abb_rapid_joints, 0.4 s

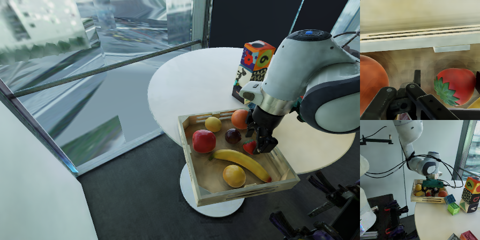R joints -37 20 39 -140 -25 154 -39, 477 54 30, 0 1 -100, -88 47 0, 65. Camera 322 446 498, 58 -39 -72, -55 -83 0
MoveAbsJ [-36.9,19.9,39.4,-140.3,-24.9,154.4,-38.8], vmax, fine, tool0;
g_MoveTo 65.2;

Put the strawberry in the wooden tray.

MoveAbsJ [-49.3,-3.2,55.3,-142.1,6.6,140.3,-61.5], vmax, fine, tool0;
